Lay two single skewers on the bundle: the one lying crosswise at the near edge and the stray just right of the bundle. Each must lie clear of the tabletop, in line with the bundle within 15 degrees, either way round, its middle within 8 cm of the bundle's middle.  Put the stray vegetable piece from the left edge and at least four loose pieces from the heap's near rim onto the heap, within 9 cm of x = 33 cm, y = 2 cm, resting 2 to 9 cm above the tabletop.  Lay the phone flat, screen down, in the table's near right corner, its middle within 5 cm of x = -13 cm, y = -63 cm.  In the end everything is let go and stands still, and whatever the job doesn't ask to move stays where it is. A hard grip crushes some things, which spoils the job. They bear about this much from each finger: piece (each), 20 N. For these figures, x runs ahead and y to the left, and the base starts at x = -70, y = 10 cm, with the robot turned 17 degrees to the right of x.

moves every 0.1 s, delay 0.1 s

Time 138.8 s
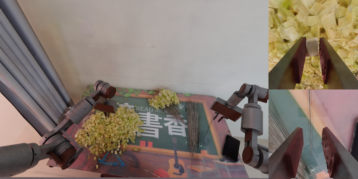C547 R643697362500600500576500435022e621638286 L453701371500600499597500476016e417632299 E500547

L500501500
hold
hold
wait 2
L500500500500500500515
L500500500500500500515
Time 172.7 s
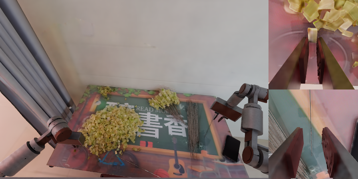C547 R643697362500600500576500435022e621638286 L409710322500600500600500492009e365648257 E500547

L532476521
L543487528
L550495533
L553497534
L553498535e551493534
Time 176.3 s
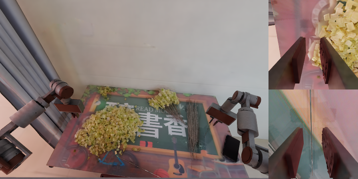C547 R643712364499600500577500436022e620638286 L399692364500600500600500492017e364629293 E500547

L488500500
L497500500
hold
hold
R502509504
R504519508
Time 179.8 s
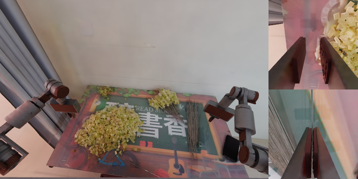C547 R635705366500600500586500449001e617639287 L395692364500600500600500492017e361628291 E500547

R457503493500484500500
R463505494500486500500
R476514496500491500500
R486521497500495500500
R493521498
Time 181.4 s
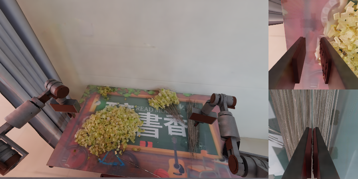C547 R613716362499600500596501473007e607644281 L395692364500600500600500492017e361628291 E500547

R500500500500500500509
hold
hold
hold
R499488499
R498477499
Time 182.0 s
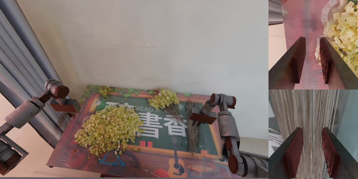C547 R612715362499600500596500473022e606645281 L395692364500600500600500492017e361628291 E500547

R490475494500505500500
R481476489500509500500
R468487482500513500500
R458497476500518500500
R454500472500519500500
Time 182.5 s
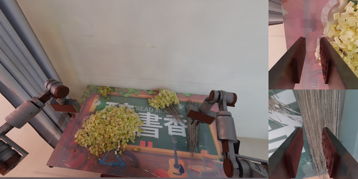C547 R602704356500600500590500456022e599647277 L395692364500600500600500492017e361628291 E500547

R453500472500519500500
R452500471500519501500
R452499472500519501500
R452500472499519500500
R453500472499519500500
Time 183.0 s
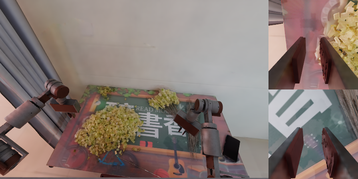C547 R577704341500600500566500425022e579650263 L395692364500600500600500492017e361628291 E500547

R453499472500519500500e473500473
R452499471500519500500e478500473
R453499472500518500500
R453499472500518500500
R453499472500519501500e478495475
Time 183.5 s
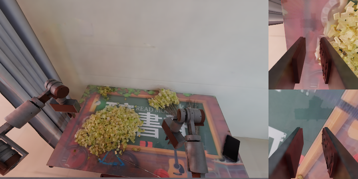C547 R552704326500600500533499406022e563649249 L395692364500600500600500492017e361628291 E500547

R453499472500519501500e484496477
R454499472500518500500
R453498472500519500500
R452498472500519500500e489495483
R453499472500518500500e502502491
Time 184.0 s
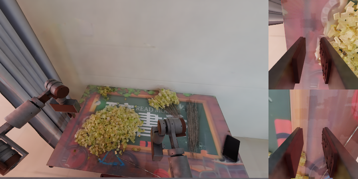C547 R526703311500600500494500400022e550645235 L395692364500600500600500492017e361628291 E500547

R456499473500517500500
R458499474500517500500
R467507480500513500500e504503501
R476516487500509500500e505503502
R487520494500505500500
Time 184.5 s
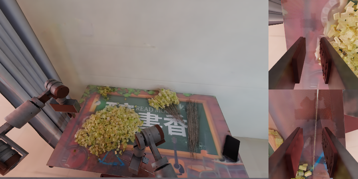C547 R505705297500600499463500407022e550645232 L395692364500600500600500492017e361628291 E500547

R496521498
R499511499e511506506
R500502499e510505506
hold
hold
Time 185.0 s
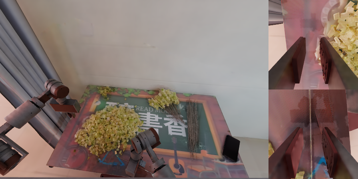C547 R503712296500600500460500408022e554647234 L395692364500600500600500492017e361628291 E500547

hold
R504506500
R508513499
R509515499e521510506
R509516498e523511509
R507513500
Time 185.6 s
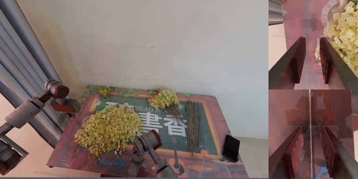C547 R506717296500600499460500408022e558649235 L395692364500600500600500492017e361628291 E500547

R503510500
R501505500
Re506502504
Re505502504
hold
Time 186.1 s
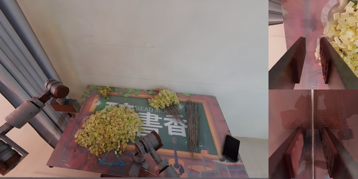C547 R507720296500600500460500408022e562651236 L395692364500600500600500492017e361628291 E500547

hold
hold
R500501500
R500502500
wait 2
R500501500500500500495
R500501500500500500495
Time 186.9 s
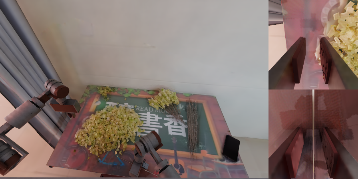C547 R507720296500600500461500408021e562651237 L395692364500600500600500492017e361628291 E500547

R500500500500500500492e507502505
R502501499500500500492e508503505
R502500501500500500493
R500500500500500500495
R500500500500500500495
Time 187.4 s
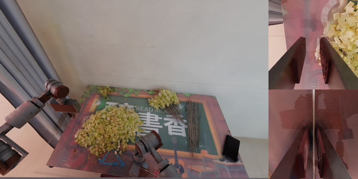C547 R507720296500600500461500408008e564652238 L395692364500600500600500492017e361628291 E500547

R500500501500500500495
hold
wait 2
R500488500
R500476500
R505468504500497500500
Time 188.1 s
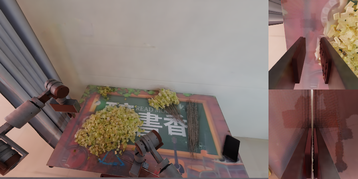C547 R508717296500600499460499408001e564652239 L395692364500600500600500492017e361628291 E500547

R510464508500495500500
R523477517501489500500
R534492525501484500500e534508530
R542499529500482500500e542507534
R546499532500479500500
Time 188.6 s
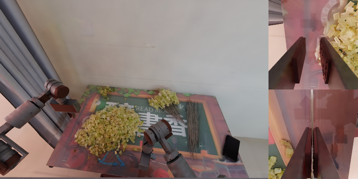C547 R518706304500600500480500402001e572653248 L395692364500600500600500492017e361628291 E500547

R547500533500480499500
R546500533500480499500
R546499533500480500500
R546500533500480500500
R546500533501480500500
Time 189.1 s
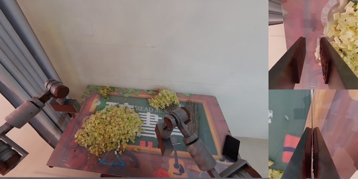C547 R543706321500600499522499402001e594653263 L395692364500600500600500492017e361628291 E500547

R546499533501480500500e533493518
R546499533500480500500e530491518
R546500532500480500500
R546499532500480500500
R546499533500480500500
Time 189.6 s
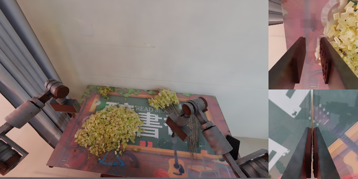C547 R570706340500600499562500422001e614647275 L395692364500600500600500492017e361628291 E500547

R546499533500480500500
R546499533500480499500
R545499533501480500500
R545498533501480500500e519484515
R543499530500481500500e514485515
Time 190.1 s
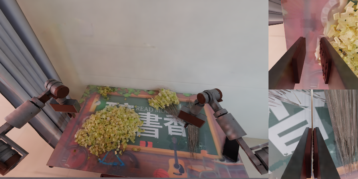C547 R592706356500600499587500450001e627640284 L395692364500600500600500492017e361628291 E500547

R539501528500483500500
R528510521500489500500
R518519513500493500500
R508522506500496500500
R502521502
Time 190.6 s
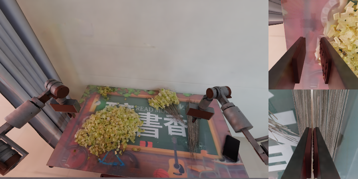C547 R609711367500600499596500472001e631634289 L395692364500600500600500492017e361628291 E500547

R500511500
R499502500
hold
hold
hold
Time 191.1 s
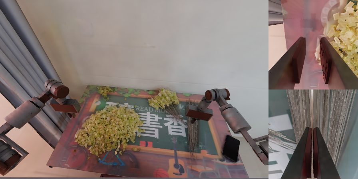C547 R609715368500600499596500472001e630634290 L395692364500600500600500492017e361628291 E500547

hold
R500500500500500500514
R500500500500500500514
R500500500500500500505
hold
hold
